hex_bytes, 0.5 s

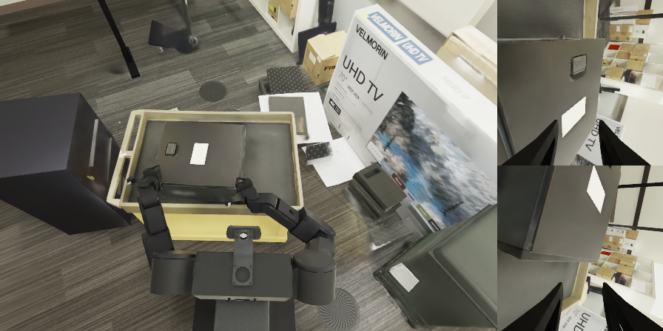R -34 1133 553, -39 50 78, -23 -87 44, 40. L -410 1135 615, 3 51 86, 0 -86 51, 39. Camera 1425, 0 87 49, 100 0 0

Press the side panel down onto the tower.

7FA8027FF7FF8037F89888257F97D87FC8068049A7
